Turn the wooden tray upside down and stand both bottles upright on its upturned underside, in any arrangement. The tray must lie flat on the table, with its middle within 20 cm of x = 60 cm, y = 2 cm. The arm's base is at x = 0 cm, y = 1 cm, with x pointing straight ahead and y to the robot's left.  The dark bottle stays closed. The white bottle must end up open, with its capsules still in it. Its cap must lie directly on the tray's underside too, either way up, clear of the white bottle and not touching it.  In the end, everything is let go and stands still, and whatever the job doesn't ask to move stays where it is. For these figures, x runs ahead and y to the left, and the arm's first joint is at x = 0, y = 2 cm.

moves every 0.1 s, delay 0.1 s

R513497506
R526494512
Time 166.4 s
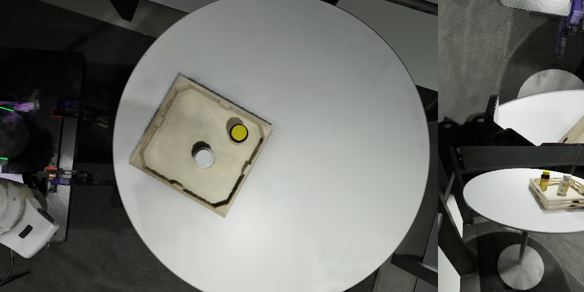C586 R413687226492598484490515598088e308601283

R550493523501500499500
R570492530
R584493535503501499500
R591496536504502500500
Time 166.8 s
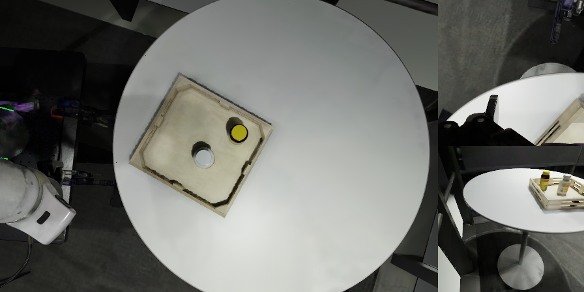C586 R424686233494599484489515598088e314599282

R595498535505502500500
R596499534505502500500
R597499534505502499500
R597499534505503499500
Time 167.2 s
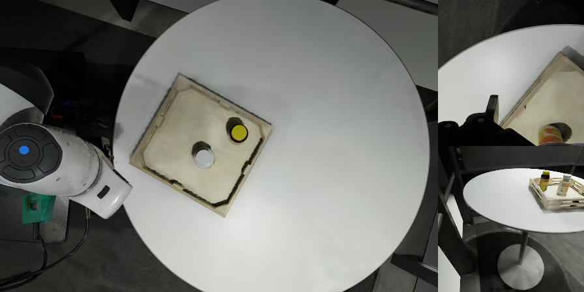C586 R448685245496599488489511599088e334595279

R597500535505503499500
R597502536505502499500
R596506536505502499500
R595510537505502500500
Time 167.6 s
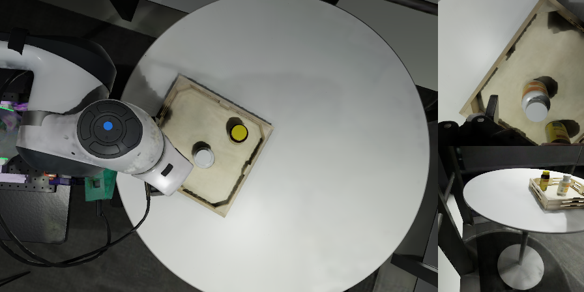C586 R474686255498600493489507599088e356598278

R592518536504502500500
R590525536504502501500
R580539532504502501500
R572550529504502501500
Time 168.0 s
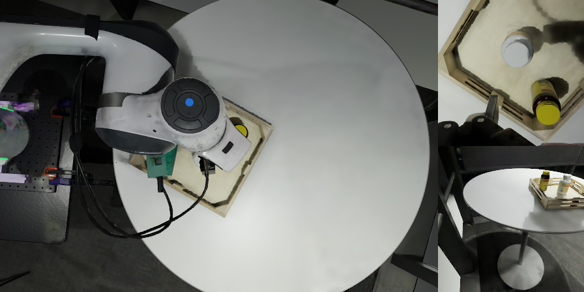C586 R498692266500600496490504599088e378606279

R553553520504502501500
R540552512503502500500
R526532506502502499500
R518513503502502498500
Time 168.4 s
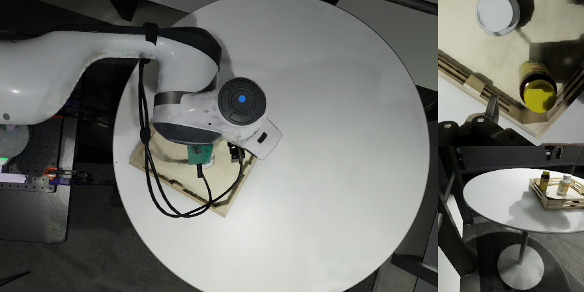C586 R511710272498600499490501599088e393616280

R512498503502502498500
R510491503502502498500
R508491503502502498500
R506494503
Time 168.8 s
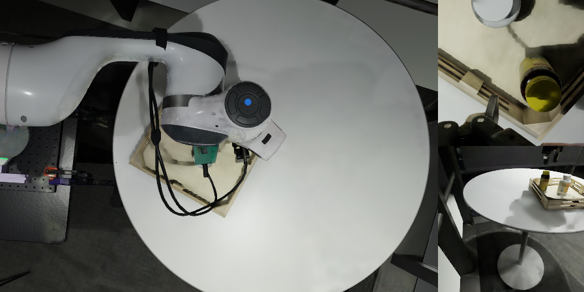C586 R514712272499600499490501599088e396619280

R504496502
R502499500
hold
hold
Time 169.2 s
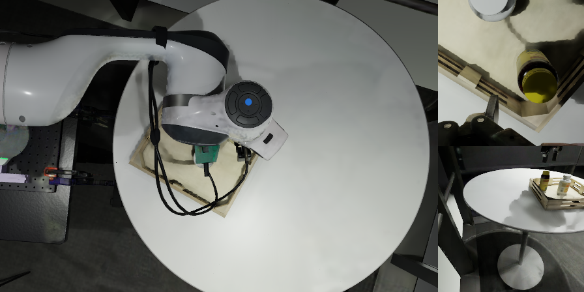C586 R515711273500600500491500600088e396619279

hold
hold
hold
hold
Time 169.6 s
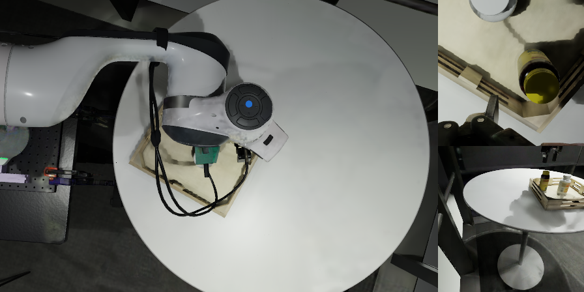C586 R515711272500600500492500600088e396619279

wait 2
R501511502
R503522503
R503530503
R505534502
R506529501
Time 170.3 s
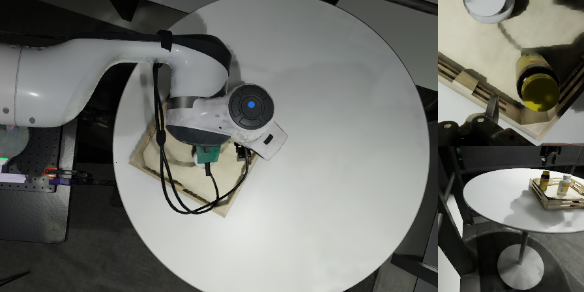C586 R515716273498600501491499600088e398621279

R505522500
R503513500
R502506500
R502502500
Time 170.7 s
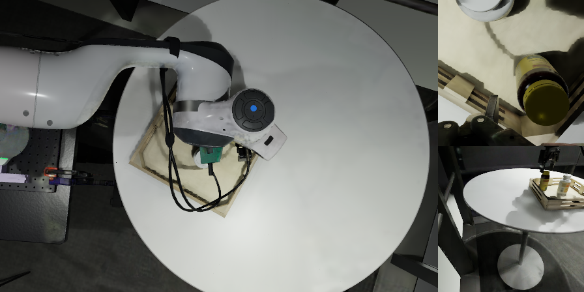C586 R516723273498600501491499600088e400624279

hold
R501501500499500498460
R501501500499500498460
R501501500499500498460
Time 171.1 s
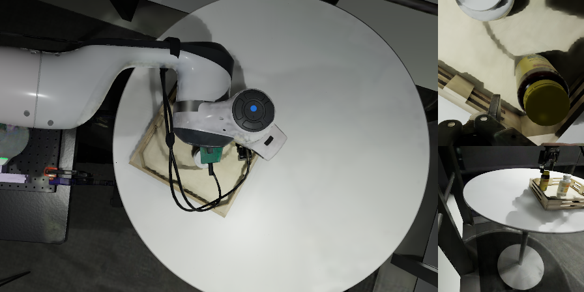C586 R516723273498600501491499600085e400624279

R500501500499500498460
R499502500499500499460
R497502500499500500460
R497500500499500500460
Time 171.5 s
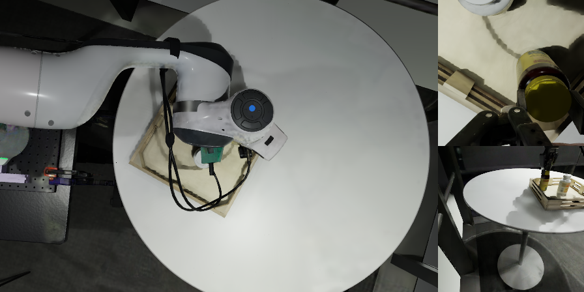C586 R517724273500600501491499600042e400624279

R497500500499500500461
R497487500499500500461
R496475500499500500461
R497454504
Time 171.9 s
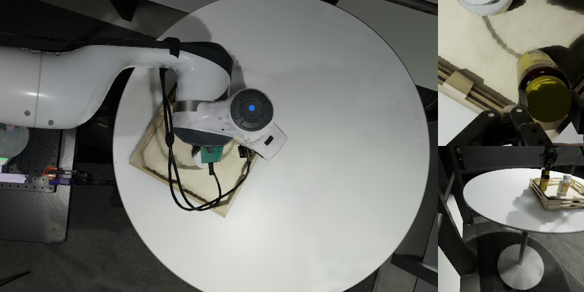C586 R517723273500600501492499600039e400623279

R496436507
R496439531
R498449552
R500469573
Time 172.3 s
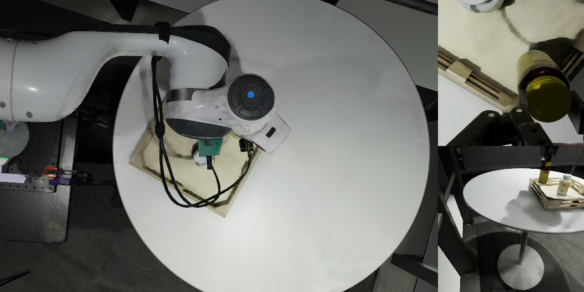C586 R517710278502600501492499600039e397620281

R501485583
R503496584498499503490
R505502581498500503490
R509514573
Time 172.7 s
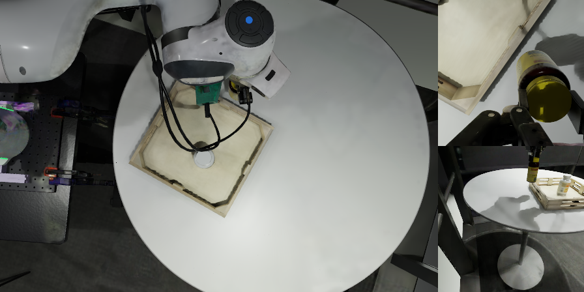C586 R516705305502600502491498600039e396620289

R511524567
R511535547
R511542530
R513537512
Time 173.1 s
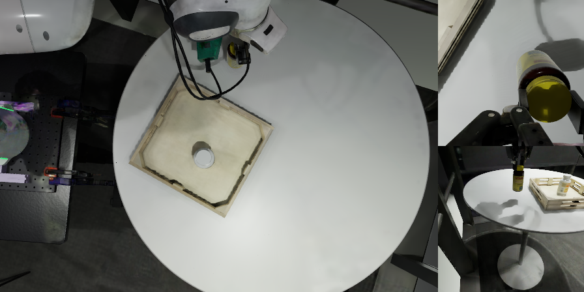C586 R516713327500600501491499600039e399626296

R514530501
R513518497
R512509496
R511504496
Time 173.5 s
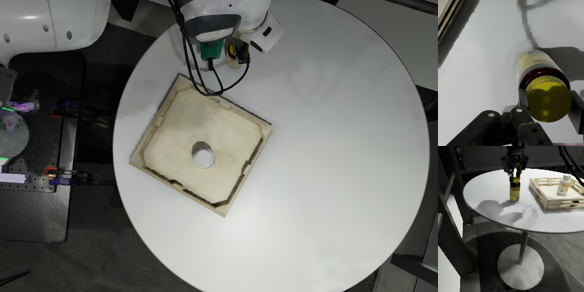C586 R516724330498600501492499600039e402630298

R510503496
R510503496
R509503496
R509503496
R509503496
R509503496
R509503496
R509503496
R507503497
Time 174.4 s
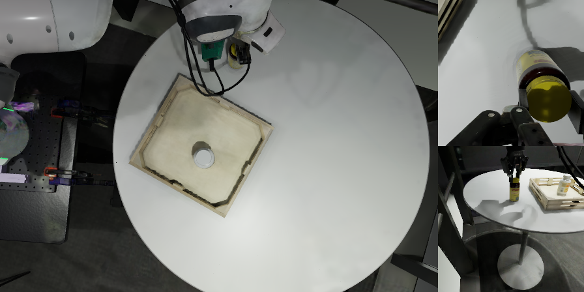C586 R517725330499600501492499600039e403631298

R505503498
R502503499
R499503500
R497503500
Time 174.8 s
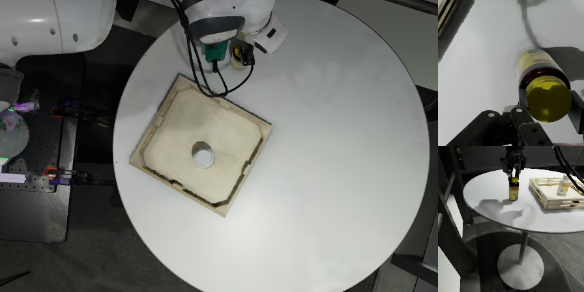C586 R520725329501600500492500600039e404633298

R496503500
R496503500
R496502500500500501540
R496500500500500501540
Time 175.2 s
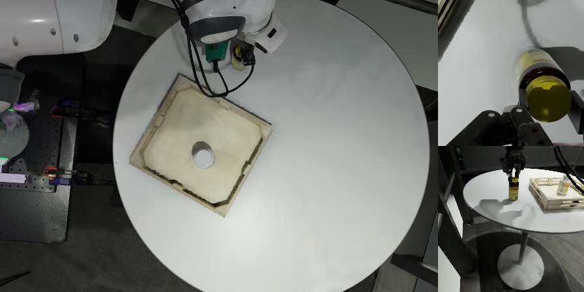C586 R520725329501600500492500600039e404633298

R495485498500500501540
R494470496500500501540
R486457475500500501537
R476448454500499501527
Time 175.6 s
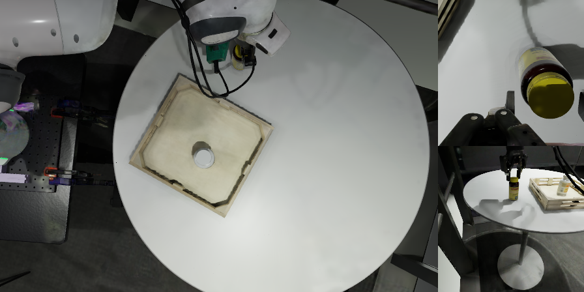C586 R521723328501600500492500600065e404632297

R465453432500499502518
R453462417500498503508
R445474411500498503500
R441484411501498503500
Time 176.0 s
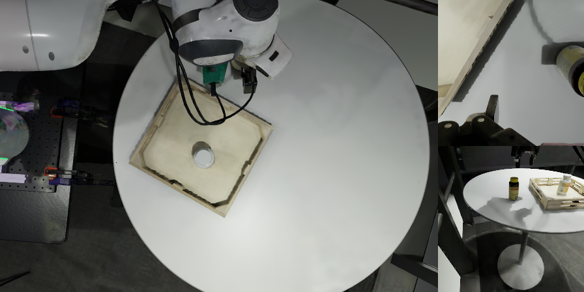C586 R519713309502600499494501600088e399624291

R441489415501497501500
R441492418502497501500
R442493421503497500500
R444492424503498500500
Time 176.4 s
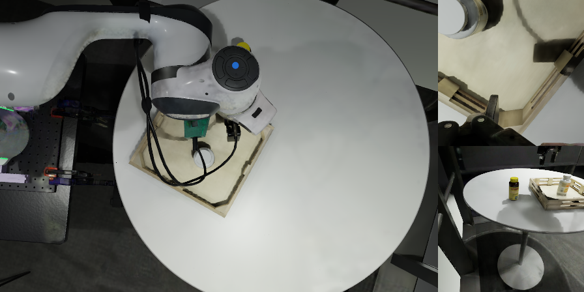C586 R508711280499600497493503600088e391615282

R450492437504498499500
R455492450504498499500
R466492475504498498500
R474492494504498498500
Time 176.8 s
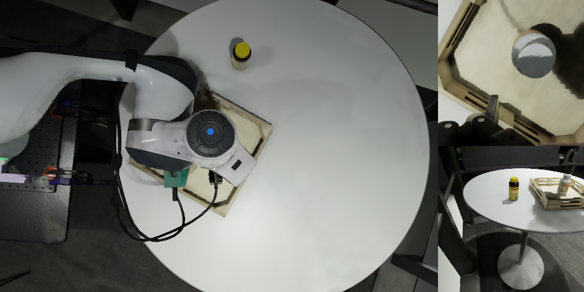C586 R498711257498600497493503600088e384610277

R481493507504498498500
R484493511504498498500
R485493511504498498500
R485493510504498498500
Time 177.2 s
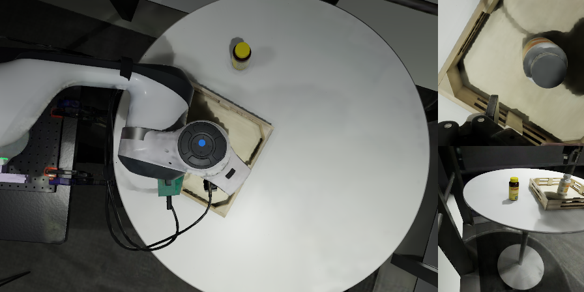C586 R496711255498600497493503600088e383608276

R485493508503499499500
R486495505
R489498502
R494502500
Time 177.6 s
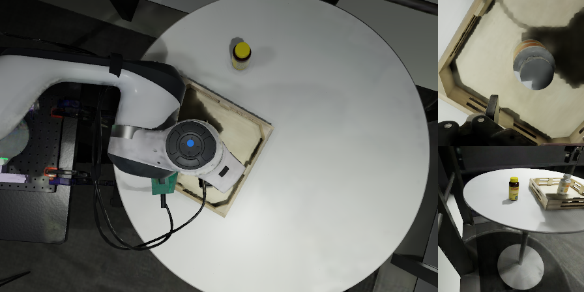C586 R494708258500600500492500600088e379606276

R498504499
R501504499
R503503499
R504501499
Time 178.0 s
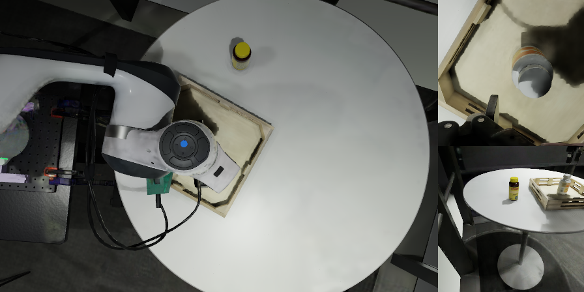C586 R492709258500600500492500600088e377605277

R504501499
R504501499
R504501499
R504501499
R504501499
R504500500
R504500500
R502499500
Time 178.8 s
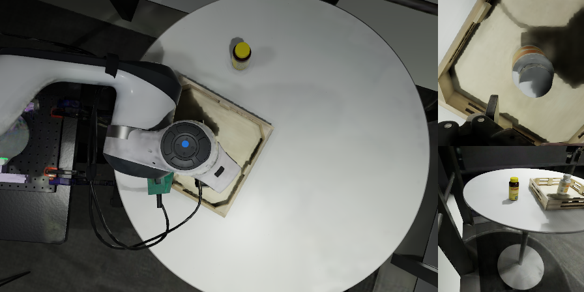C586 R492709258500600500492500600088e378606277

hold
hold
hold
hold
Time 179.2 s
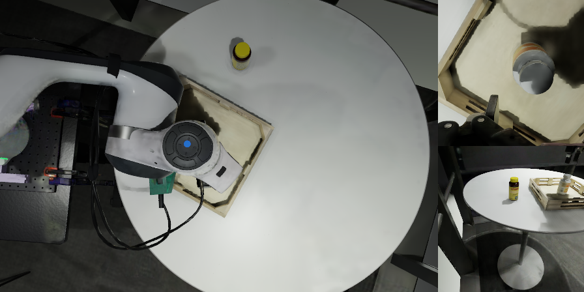C586 R493709258500600500492500600088e379606277

hold
R498514500
R498527499
R498538499
R499544499
R499539500
R498531501
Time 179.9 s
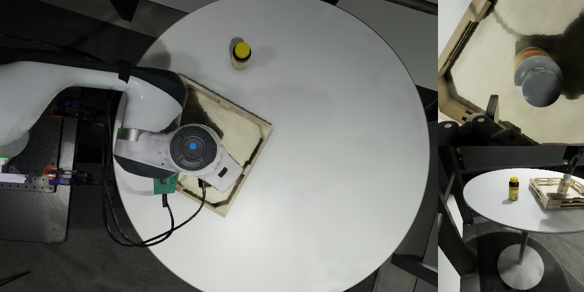C586 R493718257499600500492500600088e382608276

R498518502
R498508502
R498503502
R498501502
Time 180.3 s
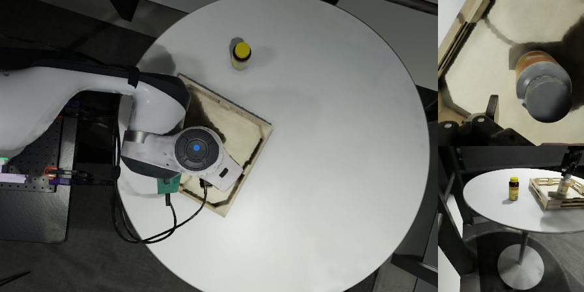C586 R493725257498600499492500600088e385610276

R497501502501500498460
R497501503501500498460
R496501502501499499460
R496500502500499499460
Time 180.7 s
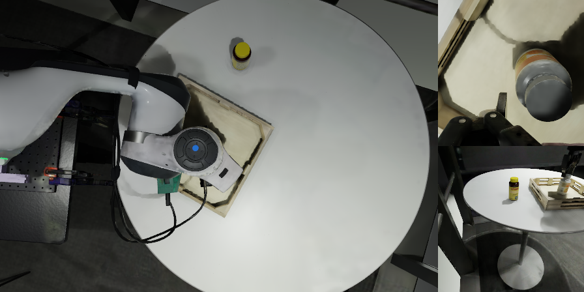C586 R494725257499600500492500600068e385610276

R496499502500499499460
R497497502500500499460
R497497501500500500460
R498497500500500500460
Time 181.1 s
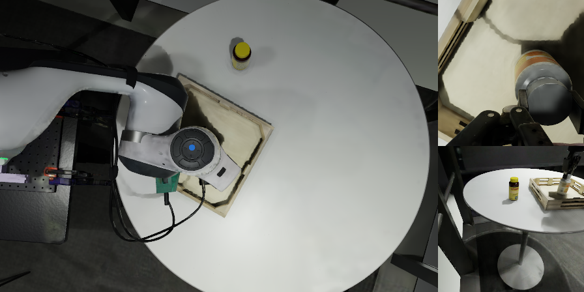C586 R493725257500600500492500600040e384609276

R500486499500500500460
R500474498500500500460
R500458488
R498445478500501502490
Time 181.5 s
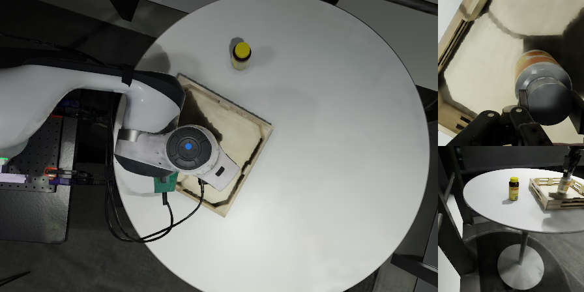C586 R493722257502600500492500600040e382608276

R498445454500502502490
R498450433500503502490
R499468417500504503490
R499483410500504503490
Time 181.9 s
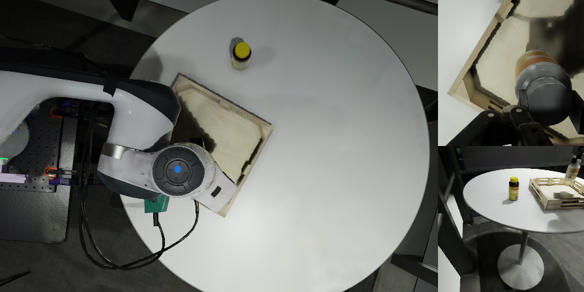C586 R492708249503600500493500600040e377605275

R502499409500504504490
R506510411500504504490
R509527418501504504490
R511540424501504503490
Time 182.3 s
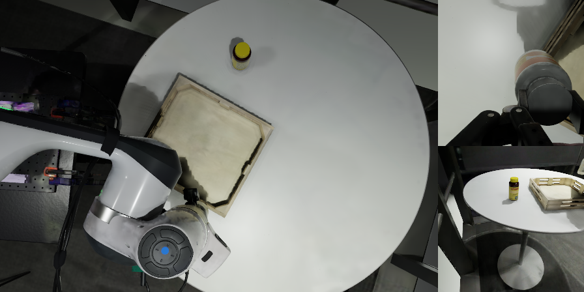C586 R489703219503600499498501600040e379607267

R511550443501503503490
R513555459500502503490
R515548477
R515539488
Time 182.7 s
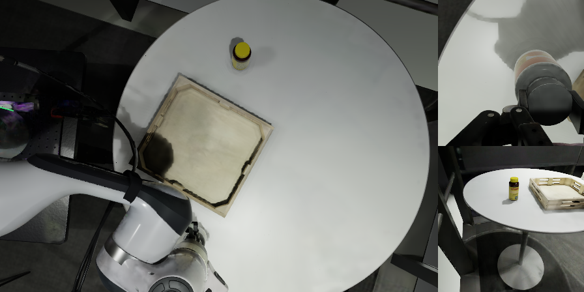C586 R487716203501600501502499600040e386613260

R514527493
R513518494
R512513495
R512512495
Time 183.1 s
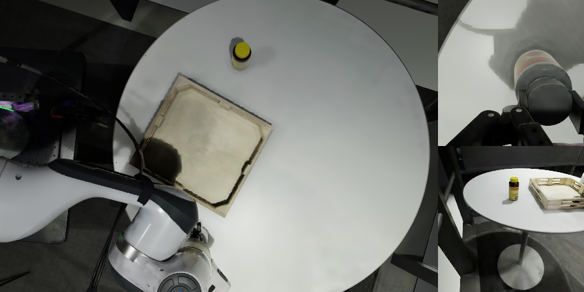C586 R488724201500600501502499600040e389617259

R511510495
R511509495
R510508495
R510507495
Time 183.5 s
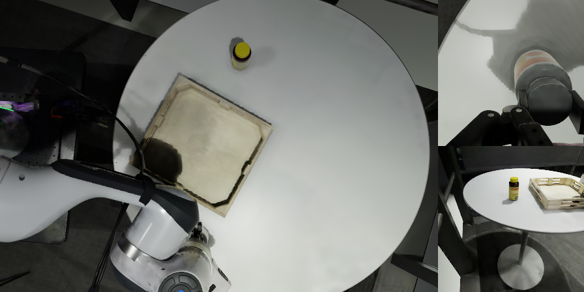C586 R488725201500600501502499600040e390617258

R510506495
R510506495
R509505496
R507504497
R504502498
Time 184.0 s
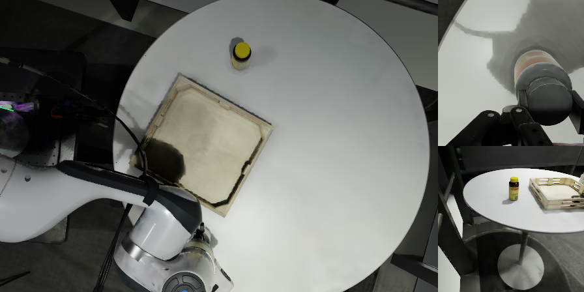C586 R490726201500600500502500600040e391619258

R501502499
R499502500
R497502501
R496502501
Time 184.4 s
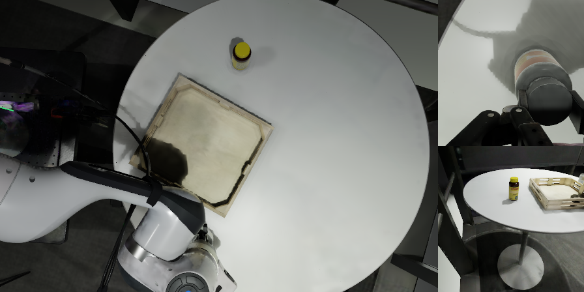C586 R492726200501600500501500600040e392620258

R496502501
R497502501
R497502501
R497502501
R497502501
R497501501
R497500501500500500520
R497498501500500500520
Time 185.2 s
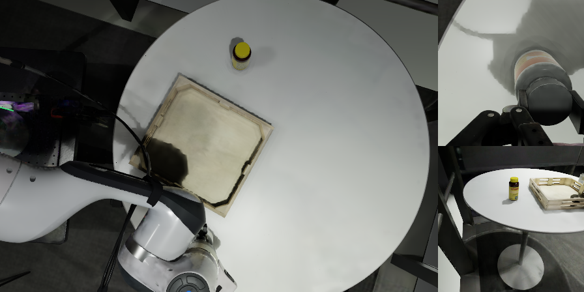C586 R492726200500600500502500600040e392620258

R497487502500500500520
R497473503500500500512
R490466522500506499500
R482463540499513498500
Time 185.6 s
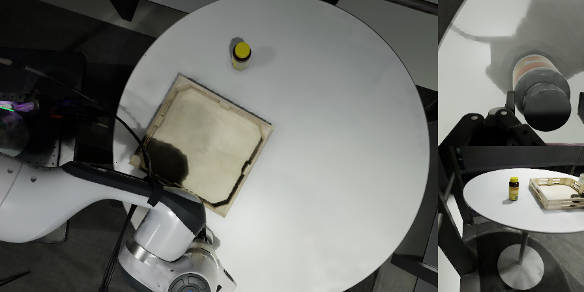C586 R491727200498600501502499600060e393620258

R472469560499523498500
R461477574499530498500
R456484577499532498500
R454489574498532497500
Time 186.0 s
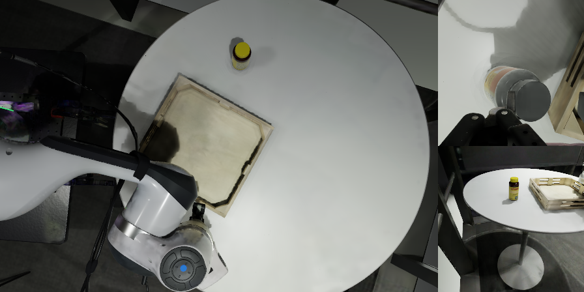C586 R486721216497600502522499597059e386613265

R458495559497526497500
R463500546496520496500
R473499525496513496500
R482496511496507496500
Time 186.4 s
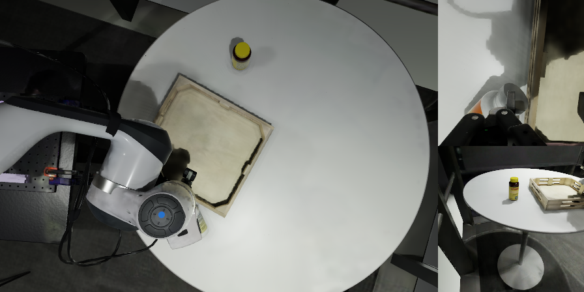C586 R477722235496600503545499589059e377605272

R489492501496504496500
R494490498496502496500
R496490498496502496500
R497490499496501496500
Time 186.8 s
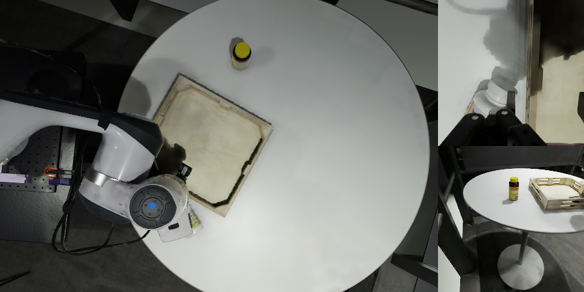C586 R475723237497600503549499587059e374604273

R496491500497501497500
R496493502
R498496503
R500500502
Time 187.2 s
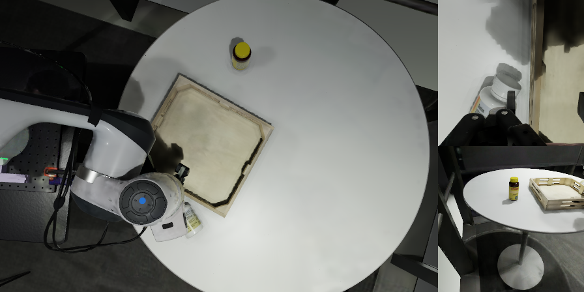C586 R474720236500600500550500587059e371602274

R501502501
R502503499
R502502498
R502502498
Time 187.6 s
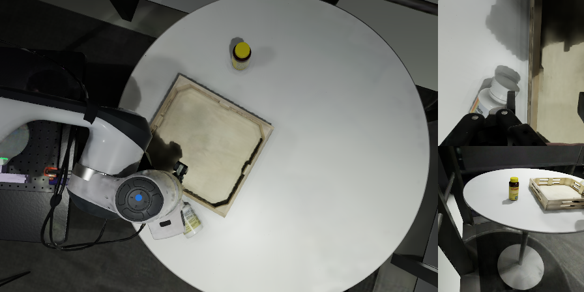C586 R473720237500600500550500587059e370602274

R502502498
R502502498
R502502498
R502502498
R503501498
R503500498
R503499499
R503499499
